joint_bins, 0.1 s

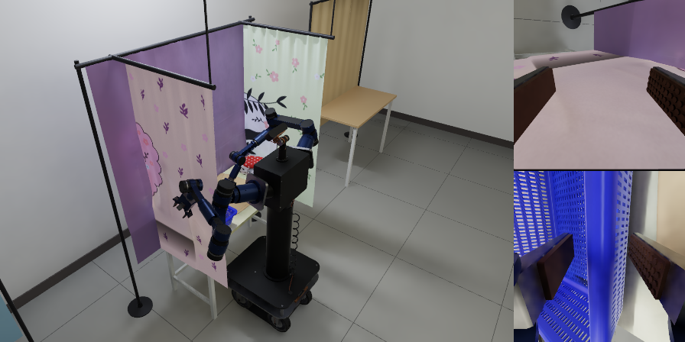R joints -8 76 -79 89 30 80, 362 113 88, 11 63 -77, -2 -77 -64, 48. L joints -11 -57 -153 86 -62 64, 331 450 260, 58 -1 -82, 82 2 58, 75. Camera -1039 1511 1625, 51 -66 -55, -79 -61 0

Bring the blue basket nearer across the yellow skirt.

128 128 128 128 128 128 17 128 128 128 128 128 128 254
